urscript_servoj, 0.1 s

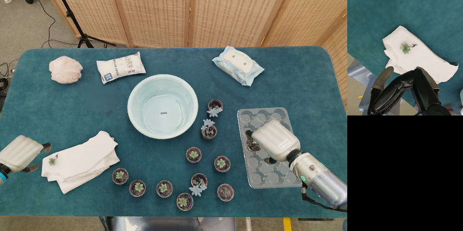R joints 27 -48 17 -116 -70 37 -32, 358 -278 176, -12 22 -97, 87 50 1, 66, tips -22 86 128, -36 141 144, -29 81 87, -42 78 75, -55 82 61. L joints -18 -63 -20 -66 127 41 -22, 385 422 108, -15 -24 -96, 84 -54 0, 44, tips 30 88 120, 49 126 136, 46 76 89, 53 76 66, 69 76 56. Camera 209 -26 859, 37 0 -93, -6 -100 -2
servoj([0.4712, -0.8461, 0.2996, -2.0292, -1.2217, 0.6458, -0.5626]) # right
rq_move(89) # right
set_thumb([-0.022, 0.086, 0.128]) # right
set_index([-0.036, 0.141, 0.144]) # right
set_middle([-0.029, 0.081, 0.087]) # right
set_ring([-0.042, 0.078, 0.075]) # right
set_little([-0.055, 0.082, 0.061]) # right
servoj([-0.3116, -1.1069, -0.3459, -1.1567, 2.2093, 0.7180, -0.3878]) # left
rq_move(137) # left
set_thumb([0.030, 0.088, 0.120]) # left
set_index([0.049, 0.126, 0.136]) # left
set_middle([0.046, 0.076, 0.089]) # left
set_ring([0.053, 0.076, 0.066]) # left
set_little([0.069, 0.076, 0.056]) # left

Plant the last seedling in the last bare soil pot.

servoj([0.4530, -0.8338, 0.3083, -1.9795, -1.2842, 0.6245, -0.4722]) # right
rq_move(71) # right
set_thumb([-0.022, 0.087, 0.127]) # right
set_index([-0.036, 0.140, 0.144]) # right
servoj([-0.3214, -1.1678, -0.3275, -1.0817, 2.2292, 0.7444, -0.3866]) # left
rq_move(142) # left
